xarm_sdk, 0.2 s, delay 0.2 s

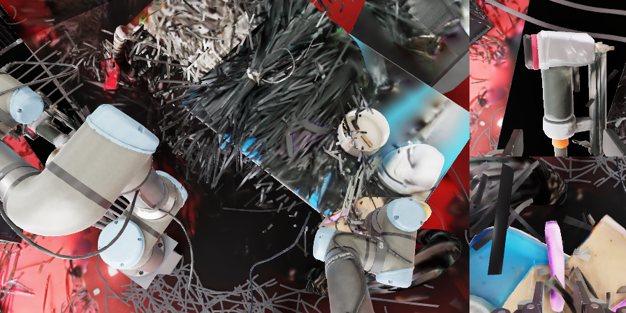R 413 -262 535, -1 0 -100, -39 92 0, 31. L 138 711 640, 0 0 -100, 100 -5 0, 75. Camera 78 -17 1697, 26 17 -95, 54 -84 0
right.set_servo_cartesian([412.8, -262.5, 534.7, 180.0, -0.4, -157.2])
right.set_gripper_position(303)
left.set_servo_cartesian([137.8, 710.9, 640.1, -179.8, -0.2, 87.1])
left.set_gripper_position(732)

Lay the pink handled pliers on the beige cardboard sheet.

right.set_servo_cartesian([413.6, -262.4, 611.9, 180.1, 0.0, -157.2])
right.set_gripper_position(583)
left.set_gripper_position(729)
